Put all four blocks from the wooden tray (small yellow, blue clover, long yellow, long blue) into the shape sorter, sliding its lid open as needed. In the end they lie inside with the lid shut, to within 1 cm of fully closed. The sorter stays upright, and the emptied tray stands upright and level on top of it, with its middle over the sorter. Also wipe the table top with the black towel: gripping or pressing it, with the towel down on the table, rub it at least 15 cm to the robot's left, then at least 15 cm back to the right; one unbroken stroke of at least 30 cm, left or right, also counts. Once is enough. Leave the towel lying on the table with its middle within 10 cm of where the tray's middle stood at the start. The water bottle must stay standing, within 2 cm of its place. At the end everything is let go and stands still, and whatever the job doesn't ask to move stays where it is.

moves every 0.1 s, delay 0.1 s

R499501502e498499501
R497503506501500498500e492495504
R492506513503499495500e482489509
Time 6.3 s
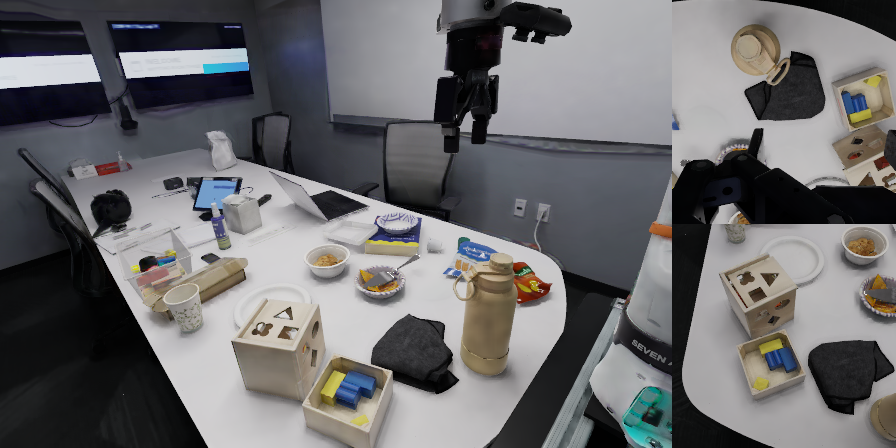C525 R545535379498600494428494431087e630465299

R486511522504499492500e470481515
R479517531506497489500e457475523
R473524539507497486500e444470532
R466532543506495485500e434469541
R459541544505493485500e426470551
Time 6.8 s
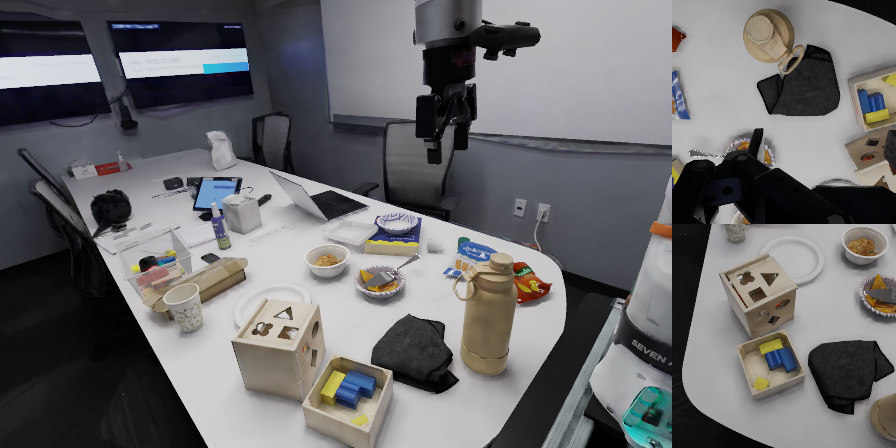C525 R538541386509600501432506427087e619460305

R451550543503491485500e422475562
R443560539501488487500e420481571
R436569532499486490500e420490580
R429577523496485493500e424499587
R424582512493485497500e429510591
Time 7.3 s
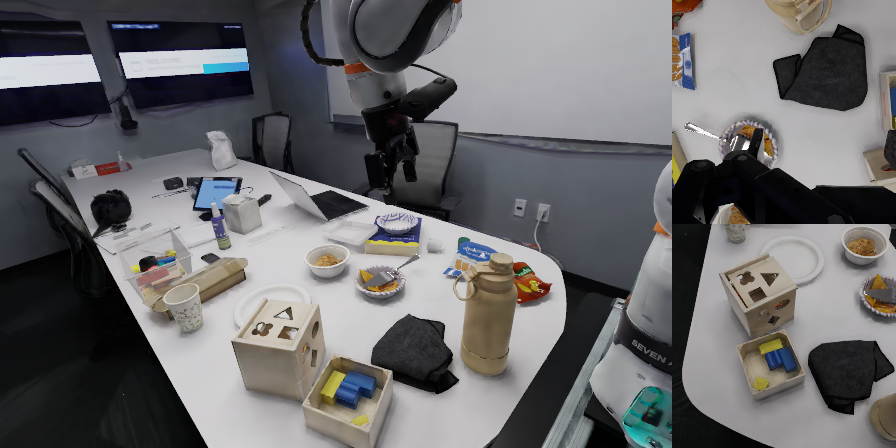C525 R519563396522597506447517417087e594454326

R420584501490485501500e435520594
R418583490488486505500e442529593
R415578479486487509500e451537591
R414570471484489513500e461543590
R416558468484491515500e470547584
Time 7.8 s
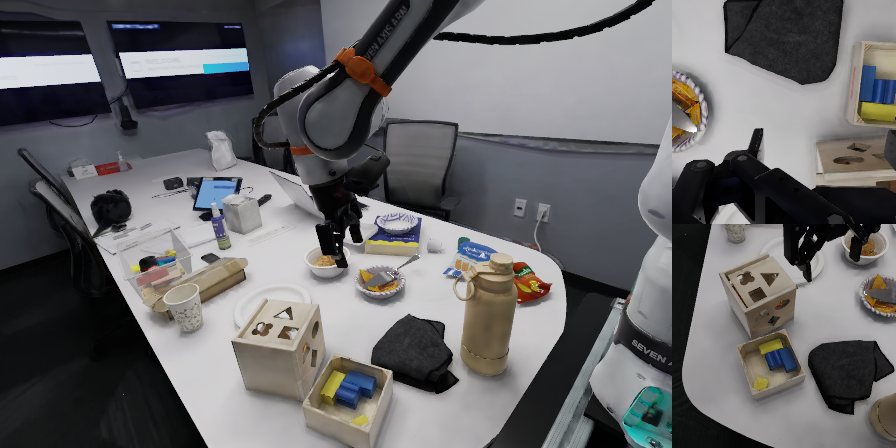C525 R492592389517598496464502407087e574461354

R420546467484494517500e478549576
R426533468484497517500e485548567
R434522472485499516500e490545557
R443513478487501515500e495540547
R455506484490502512500e498532537
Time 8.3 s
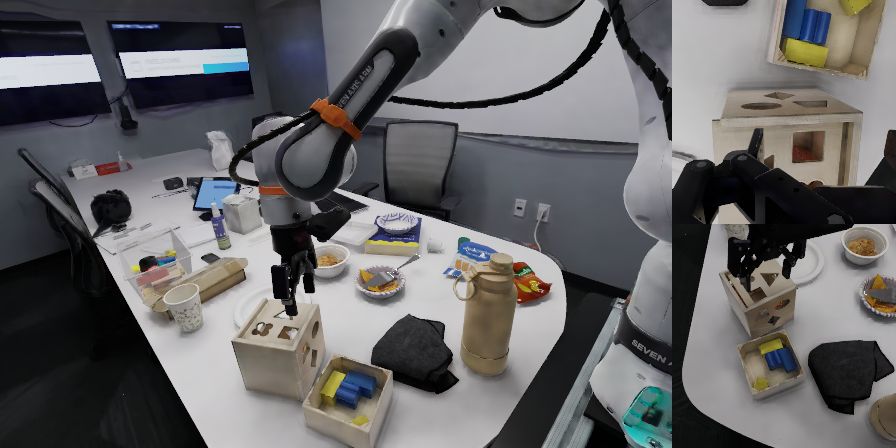C525 R467605376500597477473478406087e566475376

R469502491493502509500e501523526
R481500496497502505500e502514516
R490499500499502503500
R495498501
R498498502
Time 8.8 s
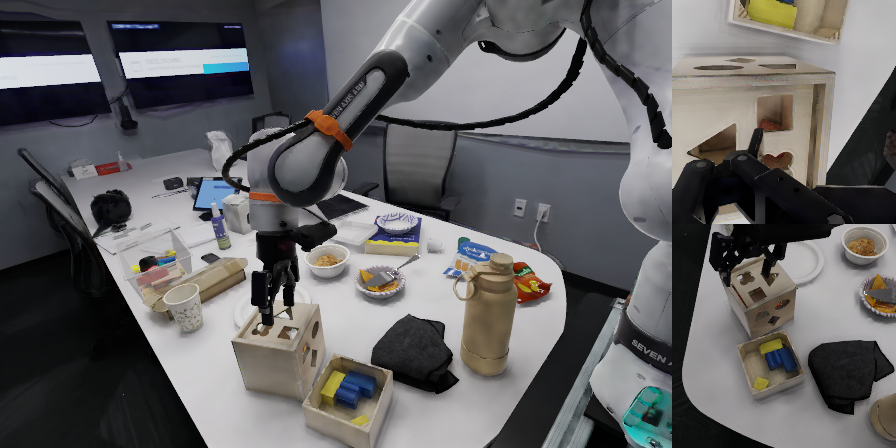C525 R459606373493595471475470408087e565482383

R499498502
R499498503
R500498502
hold
hold
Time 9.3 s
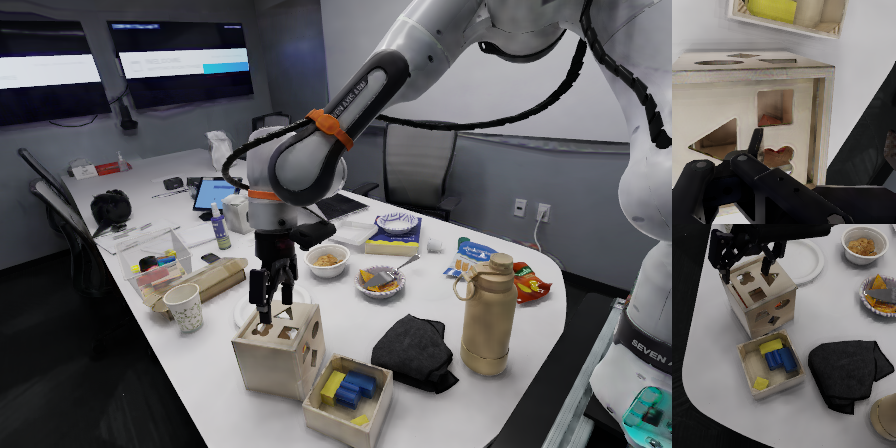C525 R459605374492596472474471408087e566482384

R502501499
R502501498
R502501498
hold
hold
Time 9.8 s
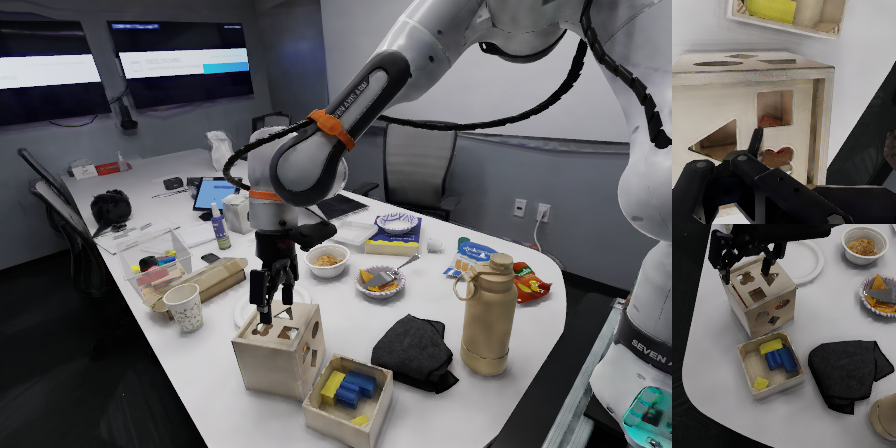C525 R459606373492595471473470408087e566482384

hold
hold
hold
R500508502500500500460
R500516502500499500460
R500524502500499500460
